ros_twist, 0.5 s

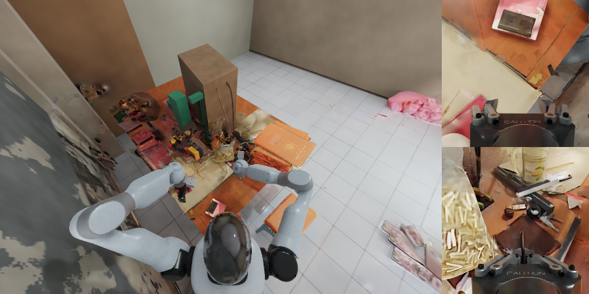R 697 -99 21, 71 -8 -70, -11 -99 0, 6. L 337 251 123, 0 -1 -100, -99 17 0, 69. Camera -49 -1 1111, 62 4 -79, 3 -100 -3

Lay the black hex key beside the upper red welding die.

right_twist: {linear: {x: -0.170, y: 0.016, z: 0.052}, angular: {x: 0.01, y: 0.01, z: 0.93}}
right_gripper: {position: 0.000}
left_twist: {linear: {x: 0.000, y: 0.000, z: 0.000}, angular: {x: 0.00, y: 0.00, z: 0.00}}
left_gripper: {position: 0.070}
